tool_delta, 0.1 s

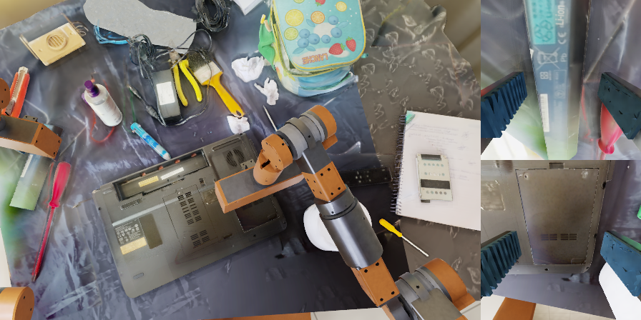R 80 708 134, 1 100 -1, 92 0 39, 75. L -401 769 238, 0 100 0, 98 1 -21, 66. Camera 800, 7 96 28, 100 -7 0

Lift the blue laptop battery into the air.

R500500500500500500501 L499500510500500500499
